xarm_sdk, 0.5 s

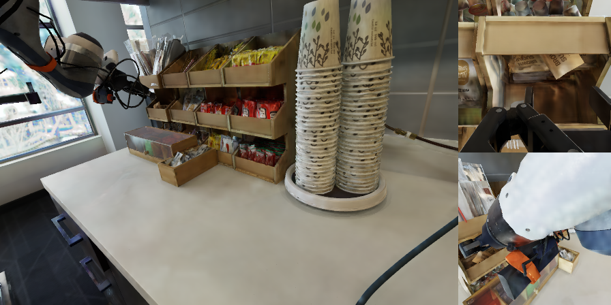R 685 370 235, 81 -2 -58, 2 100 -1, 65. Camera 208 -504 329, 66 65 -38, 66 -75 -12
arm.set_servo_cartesian([684.9, 370.3, 235.0, -179.5, 54.3, 179.3])
arm.set_gripper_position(624)

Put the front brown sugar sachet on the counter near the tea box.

arm.set_servo_cartesian([691.3, 374.7, 232.8, -180.1, 54.4, 178.7])
arm.set_gripper_position(627)
